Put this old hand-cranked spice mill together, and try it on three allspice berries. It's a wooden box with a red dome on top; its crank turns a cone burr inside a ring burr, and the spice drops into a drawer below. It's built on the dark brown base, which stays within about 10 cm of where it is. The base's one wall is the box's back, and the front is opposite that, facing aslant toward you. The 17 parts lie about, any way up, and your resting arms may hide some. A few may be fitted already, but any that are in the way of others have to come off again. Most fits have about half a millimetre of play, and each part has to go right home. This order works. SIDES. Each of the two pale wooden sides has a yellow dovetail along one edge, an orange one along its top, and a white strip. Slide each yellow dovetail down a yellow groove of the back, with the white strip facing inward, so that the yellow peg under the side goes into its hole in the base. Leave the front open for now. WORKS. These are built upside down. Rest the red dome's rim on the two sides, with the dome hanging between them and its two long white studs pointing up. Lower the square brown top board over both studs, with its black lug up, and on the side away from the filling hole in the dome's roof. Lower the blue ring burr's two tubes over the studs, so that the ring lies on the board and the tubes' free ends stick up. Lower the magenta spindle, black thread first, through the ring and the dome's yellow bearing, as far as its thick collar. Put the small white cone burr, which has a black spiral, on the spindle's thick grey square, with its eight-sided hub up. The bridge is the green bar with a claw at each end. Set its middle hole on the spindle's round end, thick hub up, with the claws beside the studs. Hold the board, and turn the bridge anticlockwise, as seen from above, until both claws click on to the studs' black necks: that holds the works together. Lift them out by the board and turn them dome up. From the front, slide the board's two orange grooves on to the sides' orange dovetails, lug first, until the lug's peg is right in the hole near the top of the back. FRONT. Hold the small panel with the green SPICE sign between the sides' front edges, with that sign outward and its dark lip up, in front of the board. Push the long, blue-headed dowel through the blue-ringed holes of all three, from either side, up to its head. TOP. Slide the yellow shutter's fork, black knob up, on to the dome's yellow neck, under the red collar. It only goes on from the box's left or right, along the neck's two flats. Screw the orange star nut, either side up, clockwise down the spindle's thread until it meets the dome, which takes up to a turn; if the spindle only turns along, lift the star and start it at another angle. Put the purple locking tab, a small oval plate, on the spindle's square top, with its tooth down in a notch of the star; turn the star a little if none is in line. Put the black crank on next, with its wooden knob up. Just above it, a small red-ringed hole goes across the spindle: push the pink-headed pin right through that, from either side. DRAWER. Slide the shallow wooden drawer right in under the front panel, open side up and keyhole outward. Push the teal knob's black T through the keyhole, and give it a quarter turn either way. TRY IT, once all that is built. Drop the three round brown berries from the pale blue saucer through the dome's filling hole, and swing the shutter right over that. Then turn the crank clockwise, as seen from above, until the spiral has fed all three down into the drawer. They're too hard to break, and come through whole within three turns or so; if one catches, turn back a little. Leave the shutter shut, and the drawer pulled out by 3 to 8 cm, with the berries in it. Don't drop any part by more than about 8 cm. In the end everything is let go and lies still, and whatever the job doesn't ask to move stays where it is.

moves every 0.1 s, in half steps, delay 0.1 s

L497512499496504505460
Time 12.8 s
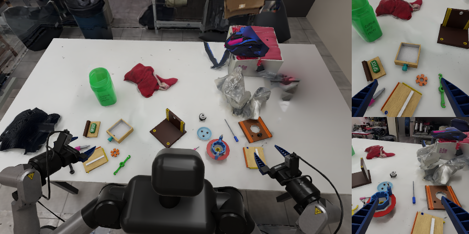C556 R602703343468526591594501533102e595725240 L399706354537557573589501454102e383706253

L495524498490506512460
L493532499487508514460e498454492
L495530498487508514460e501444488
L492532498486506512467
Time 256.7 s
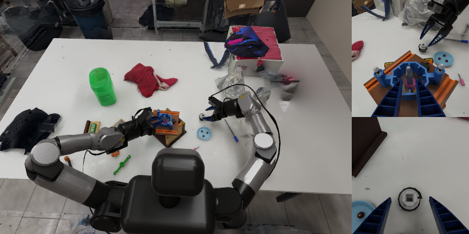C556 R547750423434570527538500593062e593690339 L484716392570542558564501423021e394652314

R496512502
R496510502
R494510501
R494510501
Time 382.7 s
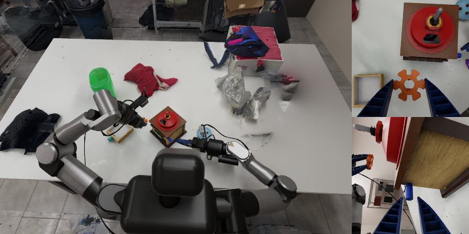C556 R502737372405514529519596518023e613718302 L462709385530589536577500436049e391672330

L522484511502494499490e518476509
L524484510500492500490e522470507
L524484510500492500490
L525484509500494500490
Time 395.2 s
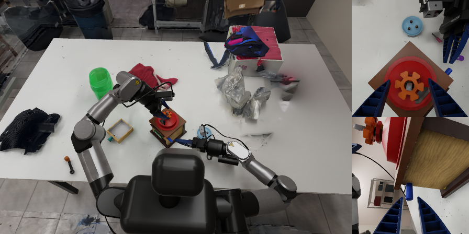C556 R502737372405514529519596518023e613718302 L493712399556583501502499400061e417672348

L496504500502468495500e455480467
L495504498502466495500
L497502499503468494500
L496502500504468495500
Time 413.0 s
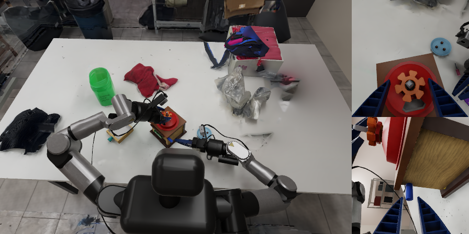C556 R502737372405514529519596518023e613718302 L492714399560569540556498417061e396674336

L501498497500466504500
L503500496500466504500
L504500498501480502500
L503500496e504506507
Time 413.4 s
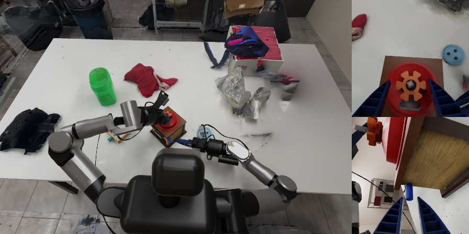C556 R502737372405514529519596518023e613718302 L492714399545570555577500436061e400669337

hold
hold
hold
hold
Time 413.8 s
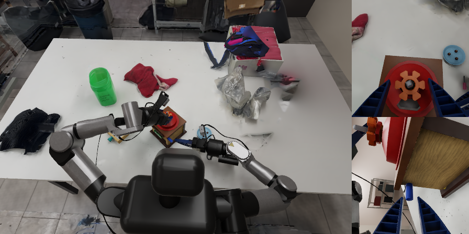C556 R502737372405514529519596518023e613718302 L492714399545570555578500437061e400670337

L502504499
L500508500500502500500
L500510500500504500500
L500510500
L498510501500502500500
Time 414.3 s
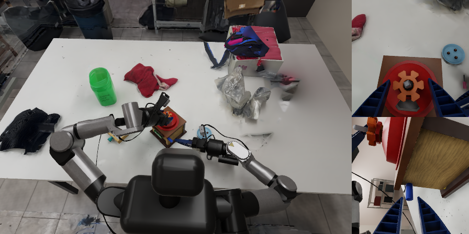C556 R502737372405514529519596518023e613718302 L492715399546570555576500436061e400670338

L498510501
L496508502
hold
hold
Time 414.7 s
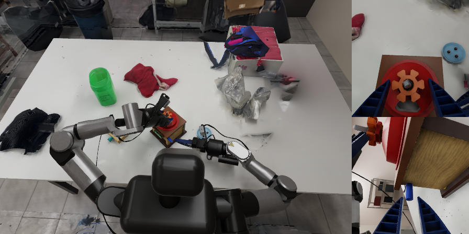C556 R502737372405514529519596518023e613718302 L492717399546570554576501435061e400671338

L498500501500500500460
L498500501500500500460
L500500500500500500460
L500500500499500498460
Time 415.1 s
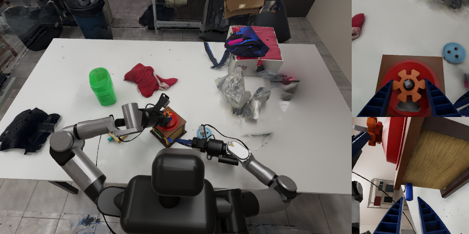C556 R502737372405514529519596518023e613718302 L492717399546570554576501435050e399671338

L500500500500502500460
hold
hold
hold
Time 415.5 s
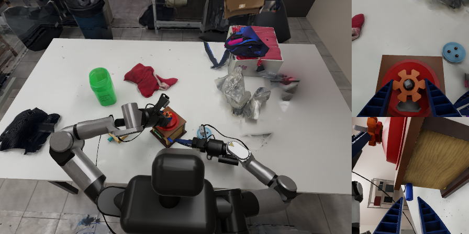C556 R502737372405514529519596518023e613718302 L492717399547570554575501434050e399671337

hold
L500500500495500496490
L500502500494500492490
L500502500494508494490
L500502500499514498490
L500502500499516498490
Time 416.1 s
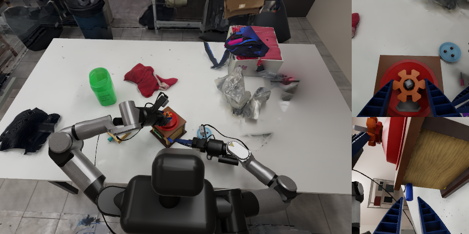C556 R502737372405514529519596518023e613718302 L492717399551570550572496431050e398672337

L500502500500518500490
L500502500500516500490
L500502500499516498490
L500502500497518499490
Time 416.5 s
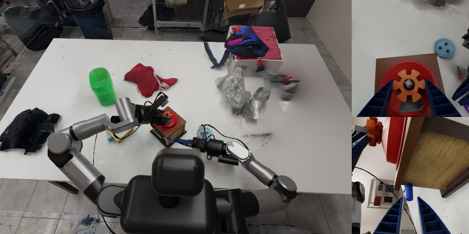C556 R502737372405514529519596518023e613718302 L492717399557570543563497422050e397674336

L498502501498516501490
L501502502500516500490
L500502500500518500490
L500502500499518498490
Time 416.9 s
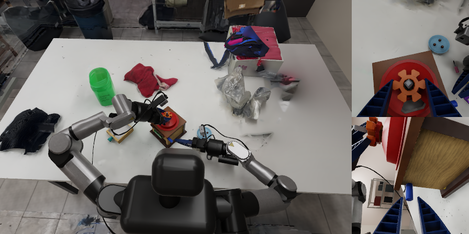C556 R502737372405514529519596518023e613718302 L492717399562570535552497415050e396676337

L500502500497516499490
L500502500498516501490
L500502500500518500490
L501502502500518500490e507524514
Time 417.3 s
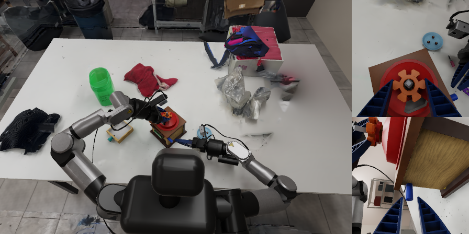C556 R502737372405514529519596518023e613718302 L492717399566570527541496409050e397678339

L501502502500516500490e510524515
L502502499499524498490
L500502500498532501490
L500502500498534501490
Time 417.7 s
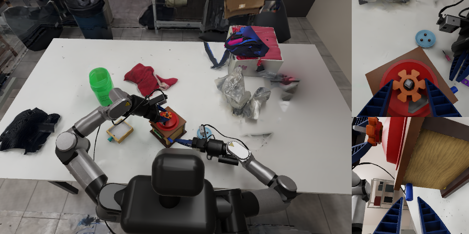C556 R502737372405514529519596518023e613718302 L492717398569570515525497403050e400682342

L502502499499534498490
L500502500497534499490
L500502500498534501490
L502502499498534501490
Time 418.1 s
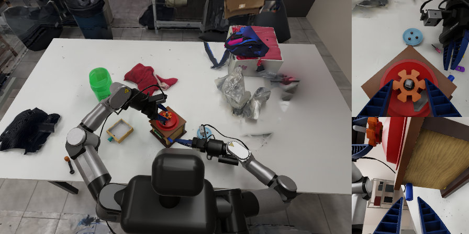C556 R502737372405514529519596518023e613718302 L492717398571570497499497400050e408685348

L502502499498534501490
L503502501498520501490
hold
hold
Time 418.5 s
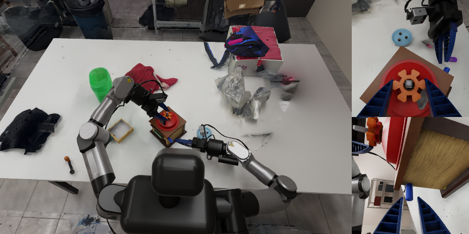C556 R502737372405514529519596518023e613718302 L492717398569570484481496402050e418684353

hold
hold
L500502500500500500514
L500502500500500500513
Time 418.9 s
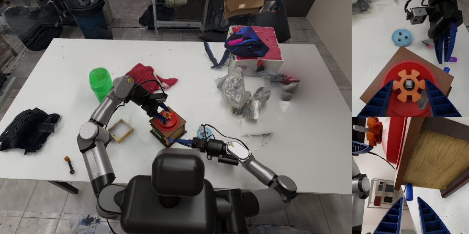C556 R502737372405514529519596518023e613718302 L492717398569570484481496402050e418684353

L500500500500500500511
hold
hold
hold
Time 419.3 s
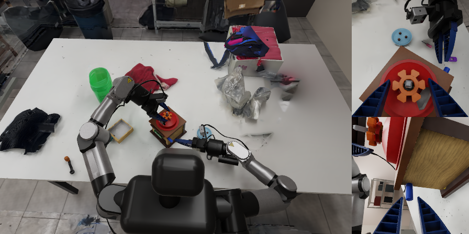C556 R502737372405514529519596518023e614717302 L492717398569570483481496402061e419684353

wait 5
R507504492505498488500 L500490500
R517506484510496476500 L500478500
R515502485509494479500 L499480503
R515504485509494479500 L497490504
R517508482512494476500
